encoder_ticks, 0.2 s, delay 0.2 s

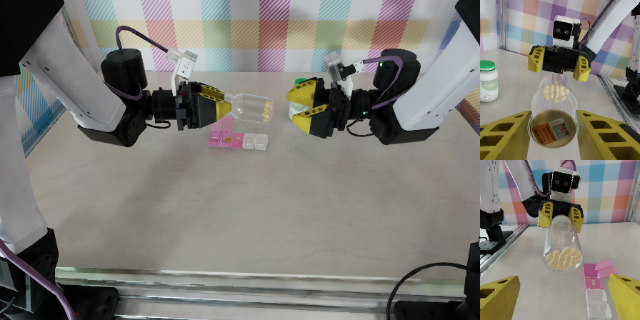R joints 11 117 48 67 -83 1, 344 -73 153, -6 100 -1, 100 6 -5, 77. L joints -14 110 40 66 70 -11, 336 62 163, 12 -99 -2, -96 -12 25, 37. Camera -150 5 479, 72 5 -69, 5 -100 -1
2172,3384,2596,2812,1104,2060,77,1892,3295,2505,2803,2841,1924,37

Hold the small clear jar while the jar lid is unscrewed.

2176,3389,2601,2858,1095,2085,78,1894,3311,2488,2879,2862,1903,33
